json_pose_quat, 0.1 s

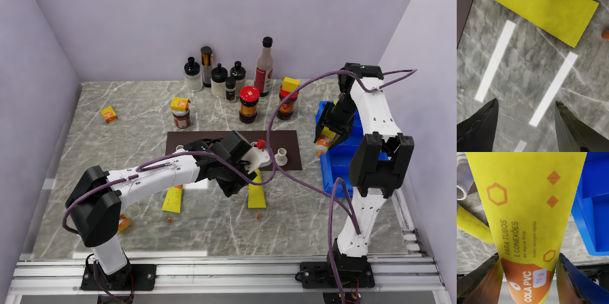R 358 -295 149, 0 14 -99, -46 -88 -13, 41. L 238 -20 117, 26 -42 -87, -90 -44 -6, 48. Camera -181 1 957, 53 -1 -85, -1 -100 0
{"right": {"position": [0.358, -0.295, 0.149], "rotation": [0.069, -0.969, 0.236, 0.015], "gripper": 0.041}, "left": {"position": [0.238, -0.020, 0.117], "rotation": [0.112, 0.815, -0.518, 0.233], "gripper": 0.048}}

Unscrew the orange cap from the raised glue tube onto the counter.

{"right": {"position": [0.358, -0.212, 0.175], "rotation": [0.122, -0.915, 0.385, 0.015], "gripper": 0.000}, "left": {"position": [0.265, -0.009, 0.162], "rotation": [0.064, 0.674, -0.633, 0.376]}}
